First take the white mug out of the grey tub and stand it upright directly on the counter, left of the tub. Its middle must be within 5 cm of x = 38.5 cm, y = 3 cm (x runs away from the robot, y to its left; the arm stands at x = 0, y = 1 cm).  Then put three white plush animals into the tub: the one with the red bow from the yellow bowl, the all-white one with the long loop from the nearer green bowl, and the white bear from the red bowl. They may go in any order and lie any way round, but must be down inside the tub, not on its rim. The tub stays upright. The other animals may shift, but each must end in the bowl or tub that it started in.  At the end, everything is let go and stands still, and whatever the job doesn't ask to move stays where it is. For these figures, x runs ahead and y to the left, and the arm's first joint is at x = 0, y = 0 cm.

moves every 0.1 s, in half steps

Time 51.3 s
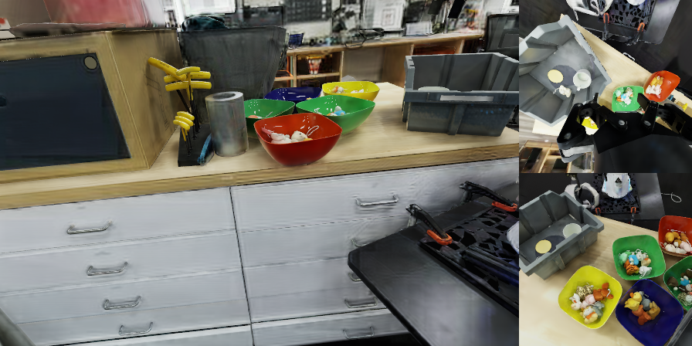C528 R608505434482598503416486447087e640431314

R512512511499502498460
R524524520499504498460
R546542539498508494460
R564558557499512491461
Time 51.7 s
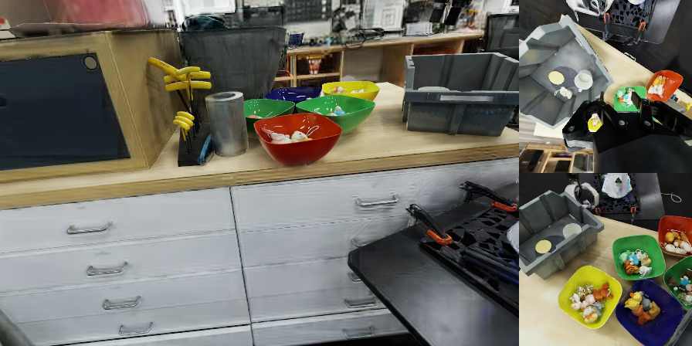C528 R610508436482598502415486450060e639430316

R586576573498516485471
R598588585496520479480
R600590588495522477490
R597588590495524477500
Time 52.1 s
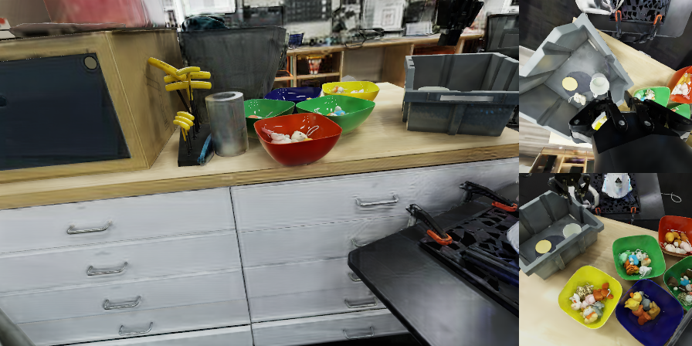C528 R623521445490599502409491458035e635428327

R585584581494522480500
R575582573495518482500
R558576558498514485500
R548570546499510487500
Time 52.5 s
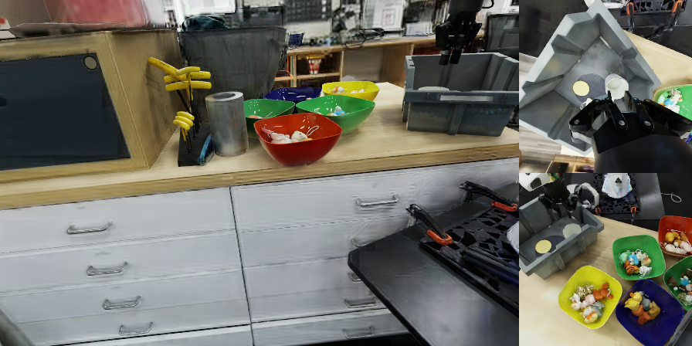C528 R632534454497600500406497466035e630427341

R535558532499508491500
R525548524500506493500
R519526519502504496500
R512512516
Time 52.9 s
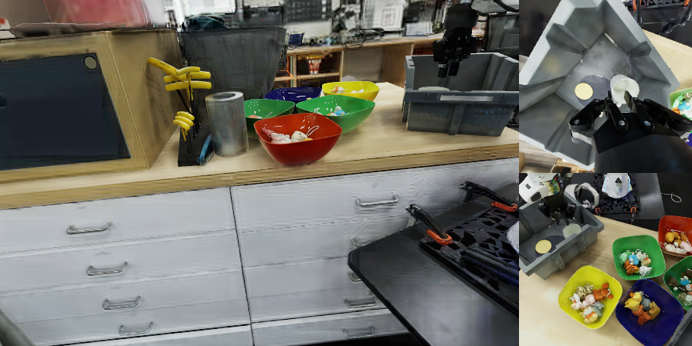C528 R634542456499600499406499467035e628427347

R510500512
R508496509
R508494509
R508494509
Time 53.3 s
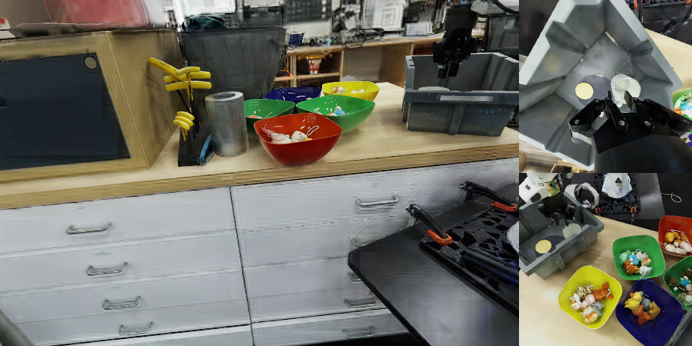C528 R634542456500600499405500467035e628427348

R507496507
R505496504
hold
hold
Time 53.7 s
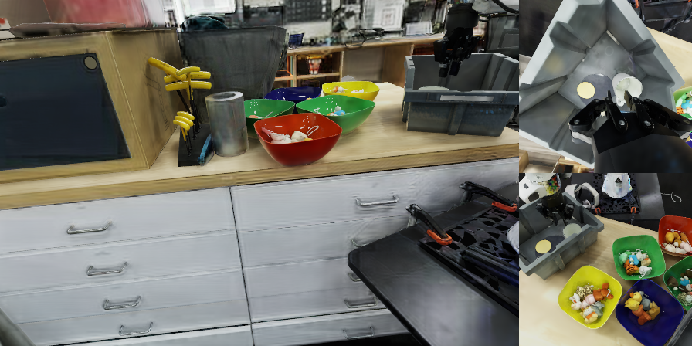C528 R636542457500600500405500468035e628427348

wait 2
R499518503
R502536506
R502554506
R501566502
R499568498
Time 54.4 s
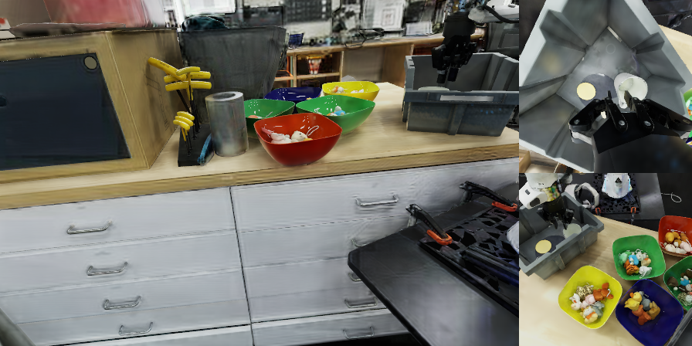C528 R636547458501600501405501470035e627428352

R498562497
R498552497
R498542497
R497528495
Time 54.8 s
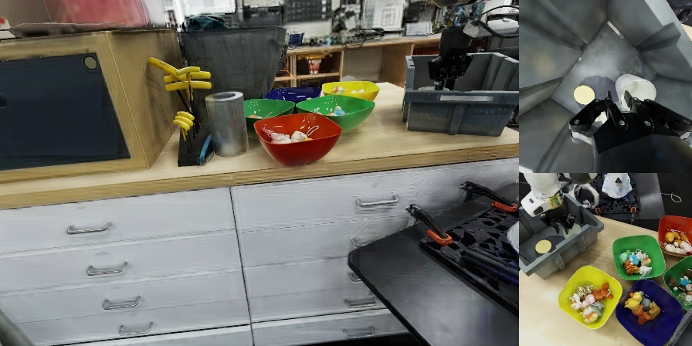C528 R636554459501600500404501470035e625429356

R497518495
R498510494
R497506495
R497506492
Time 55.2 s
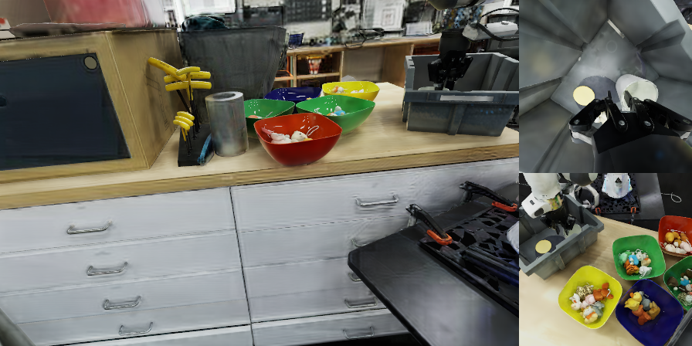C528 R636555459501600500405501470035e625429357

R496506493
R498506494499496503464
R498504494499498503464
R499500498500498500467
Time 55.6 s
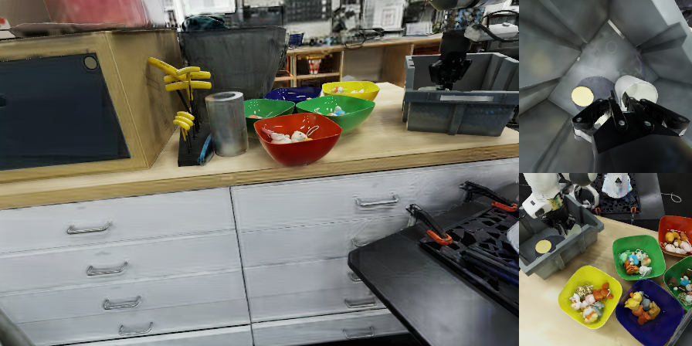C528 R636556458500600500405500469018e625429357

R499500498500500500477
R500498500500500500486
R500498500500500500493
R500498500500500500493
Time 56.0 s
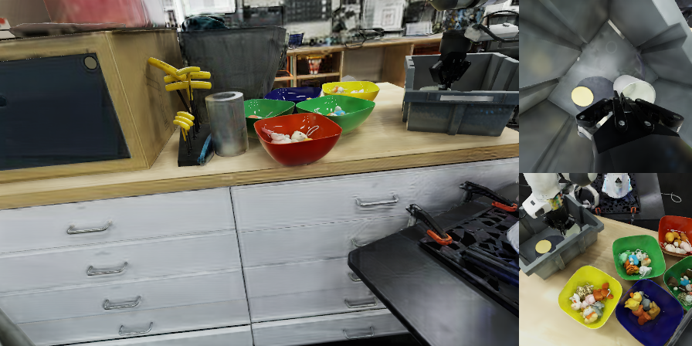C528 R636556458500600500405500468006e625429357

R500498500500500500493
R499480503
R500460504
R503426508
R504392510
R506352510
R511326510
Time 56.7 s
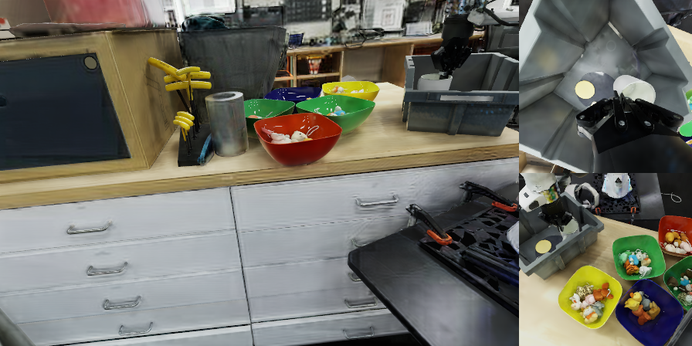C528 R636545460498600501405499467006e627428352

R513308509498504497493
R513300509497510495493
R493306493497516495493
R472316478496522493493
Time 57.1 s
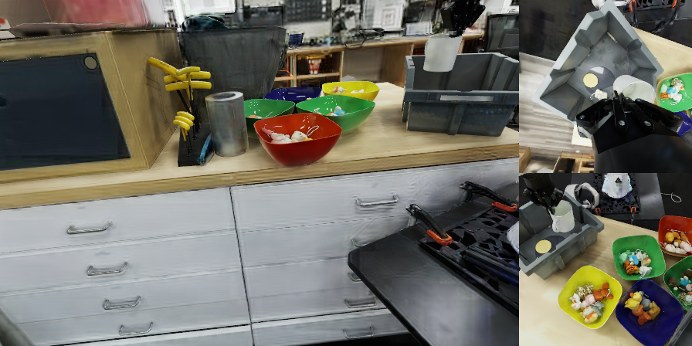C528 R636518462497600501405497470006e630427343

R432376441496526493493
R401430411497530492493
R384486387497534492493
R379520373497536492493
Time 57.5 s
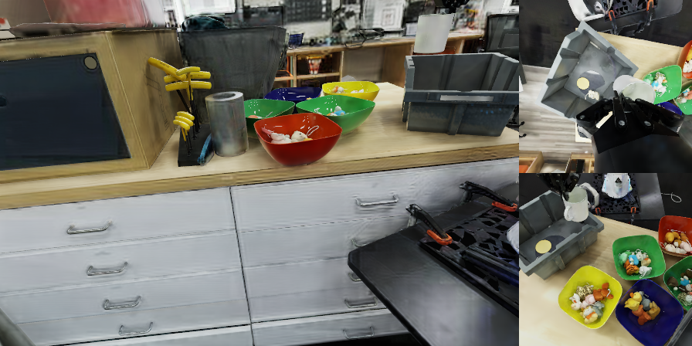C528 R621508452497600500402497483006e631427333

R381538364497536492493
R385542367500538493493
R389544376505536492493
R390546382506536494494
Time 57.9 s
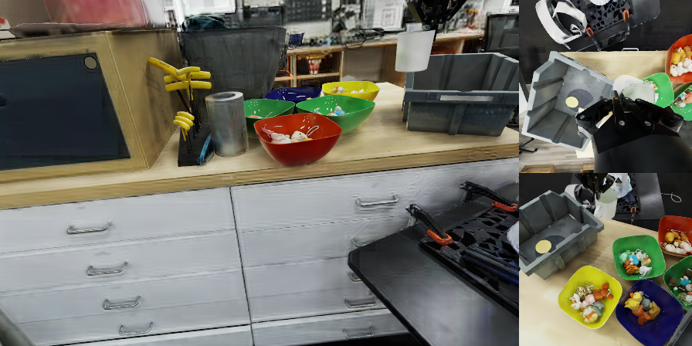C528 R602516434499600497400499498006e633428321

R403560396507534496494
R412574409506532498494
R435588430506528501494
R451598448506526501494
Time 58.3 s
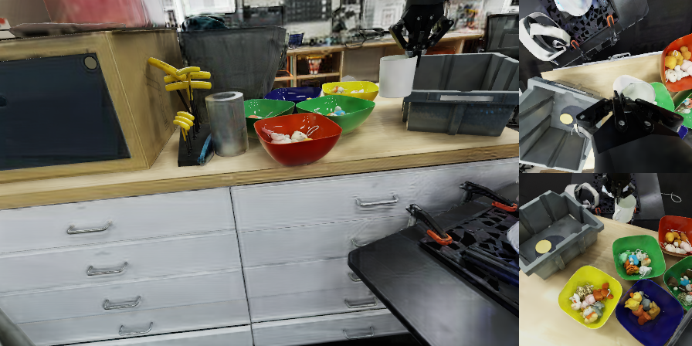C528 R589529421500600498401500510006e633429315

R471600469504522500494
R481598481503520501494
R487590491502514499493
R490584499502510499494
